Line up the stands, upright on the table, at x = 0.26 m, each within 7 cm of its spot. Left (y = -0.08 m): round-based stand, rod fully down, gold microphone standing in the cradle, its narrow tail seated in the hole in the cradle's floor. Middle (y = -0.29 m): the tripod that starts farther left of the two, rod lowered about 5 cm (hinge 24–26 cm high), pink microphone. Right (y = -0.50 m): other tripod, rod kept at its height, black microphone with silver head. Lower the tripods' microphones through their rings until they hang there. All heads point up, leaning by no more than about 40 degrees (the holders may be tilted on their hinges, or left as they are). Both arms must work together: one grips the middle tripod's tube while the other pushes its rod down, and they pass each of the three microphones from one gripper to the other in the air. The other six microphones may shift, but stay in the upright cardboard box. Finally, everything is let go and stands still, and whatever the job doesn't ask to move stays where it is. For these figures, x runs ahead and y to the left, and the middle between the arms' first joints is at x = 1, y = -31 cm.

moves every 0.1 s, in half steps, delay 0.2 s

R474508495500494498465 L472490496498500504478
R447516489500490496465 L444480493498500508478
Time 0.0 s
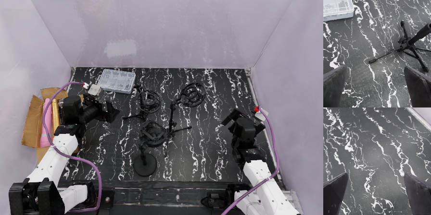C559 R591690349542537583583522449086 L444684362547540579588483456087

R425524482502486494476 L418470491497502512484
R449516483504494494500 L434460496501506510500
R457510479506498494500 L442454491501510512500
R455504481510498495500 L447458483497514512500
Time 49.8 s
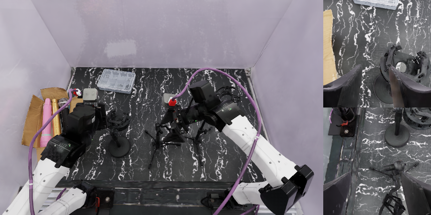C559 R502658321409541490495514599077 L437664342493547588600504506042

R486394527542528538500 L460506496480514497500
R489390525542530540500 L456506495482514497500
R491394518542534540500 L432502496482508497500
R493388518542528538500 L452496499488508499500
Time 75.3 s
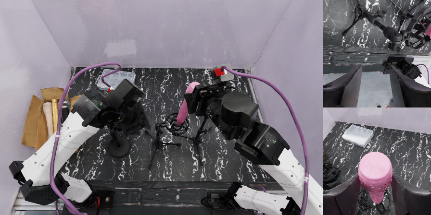C559 R526623339462519591592517535045 L486655321529589535588461528043

R490506493
R490508495
R490508495
R490508495
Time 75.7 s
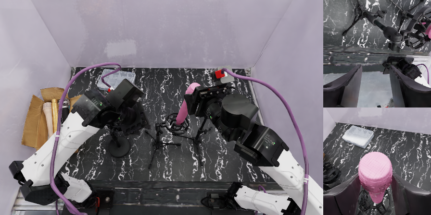C559 R526623339462517591592517535045 L486655321529589535588461528043

R490508495
R490508493
R492506494
R494506496
R498504500
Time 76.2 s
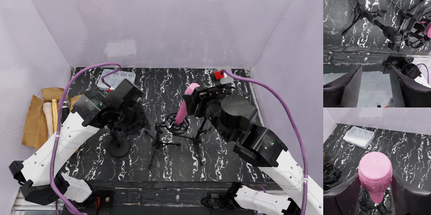C559 R525623339462516591592518535045 L486655321529589535588461528043

hold
hold
R496522500 L471506508502498504500
R494542498 L441512517502498508500
R490558497 L419518521503500512500
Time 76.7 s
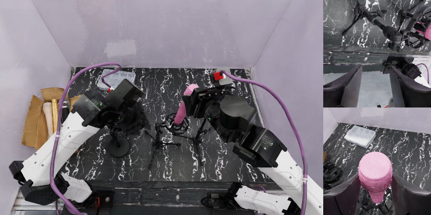C559 R525624339461517591592518536045 L486655321529589535588461528043

R490552495 L404522527503500514500
R492542498504502504490 L404524525503504516500
R494538500506504506490 L409526523503506516500
R494536502506504506490 L408526525503506516500
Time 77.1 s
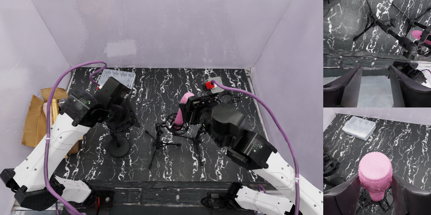C559 R523636338460521589591517537045 L475656324524590537588463530043

R494538502506504506490 L408528525503508516500
R494536502506504506490 L408526525503508516500
R496516502508504508490 L437520518503508512500
R496512504508504508490 L439518519503510512500
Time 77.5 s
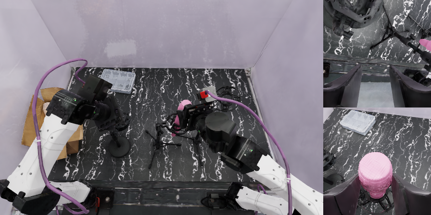C559 R521645337460522589591517537045 L460660328518590539590469531043

R498510504508504508490 L435520520503510510500
R496518502508504508490 L414524525503506512500
R498512502506504506490 L435520518501506510500
R498506502506504506490 L437518518503508510500
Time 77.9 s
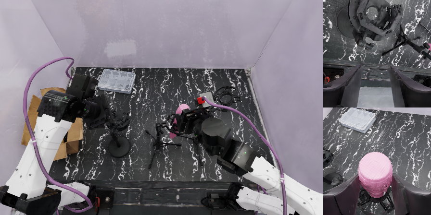C559 R520651337460521589591518537045 L449662331514590540591473530043

R498500504506504506490 L435520520503510510500
R498506502506504506490 L414524525503506512500
R498504502504504504490 L437518518501506510500
R500504502504504506490 L439518521503508510500
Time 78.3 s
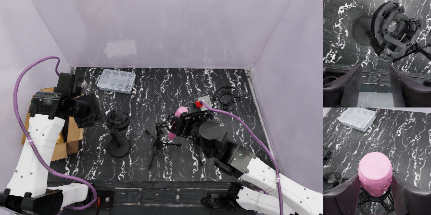C559 R520655337460521589591518536045 L438664334509590542593477530043

R498502502506502506490 L435522522501510510500
R498510502506502506490 L414528527501506512500
R498504502504502504490 L435524522499506510500
R498494502504502504490 L436526526499508510500
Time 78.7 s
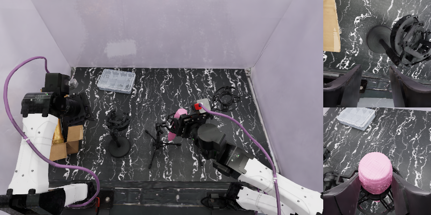C559 R519658337461521590592518536045 L428666336505590544594481529043

R500490500 L434528528499508510500
R500492500 L414532531499506510500
R500492500 L434530524500506508500
R500492500504502502516 L434528526500508508500
